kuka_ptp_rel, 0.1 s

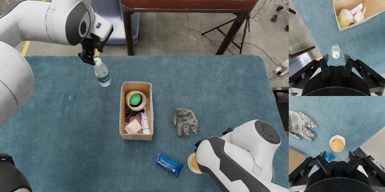R joints -11 -14 4 -167 17 142 -17, 288 -268 97, -15 19 -97, -78 -63 0, 85. L joints -1 24 -6 -91 3 115 58, 675 172 263, 2 1 -100, -93 36 -2, 58. Camera 240 -23 855, 40 0 -92, 0 -100 0

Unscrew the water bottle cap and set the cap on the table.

R: GRIP(84.5)
L: PTP_REL {A1 0.07, A2 0.52, A3 0.03, A4 0.72, A5 0.05, A6 -0.27, A7 0.07}
L: GRIP(58.2)
